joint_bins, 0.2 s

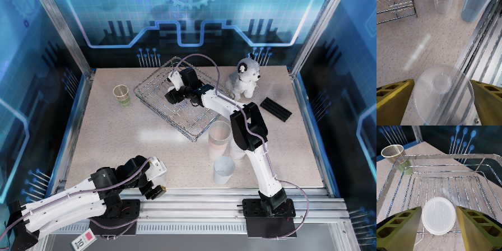R joints 35 134 109 -14 -9 -8, 508 80 119, 53 57 -62, 73 -68 0, 59. L joints -58 35 20 -38 1 1, 104 135 83, 30 -51 -80, -86 -50 0, 92. Camera -173 3 961, 51 1 -86, 0 -100 -1

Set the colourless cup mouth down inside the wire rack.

128 131 124 133 128 128 128 127 126 125 129 125 126 254
